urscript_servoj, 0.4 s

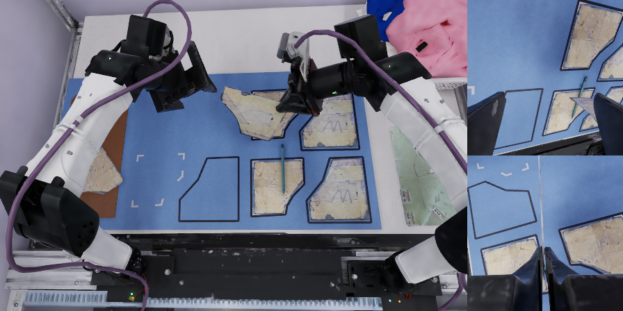R joints 23 97 88 -42 -50 -33, 335 -43 223, 7 87 -49, 97 -17 -17, 2. L joints -16 98 90 -51 10 -37, 386 150 180, 43 -30 -85, 22 -88 42, 88. Camera 4 6 849, 33 7 -94, 3 -100 -7
servoj([0.3959, 1.6961, 1.5348, -0.7381, -0.8641, -0.5822]) # right
rq_move(250) # right
servoj([-0.2725, 1.7189, 1.5769, -0.8849, 0.1687, -0.6442]) # left
rq_move(1) # left

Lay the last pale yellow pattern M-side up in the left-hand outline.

servoj([0.5096, 1.5401, 1.3295, -0.5560, -0.7491, -0.8709]) # right
rq_move(255) # right
servoj([-0.2634, 1.8263, 1.6994, -1.1522, 0.1955, -0.8183]) # left
rq_move(0) # left
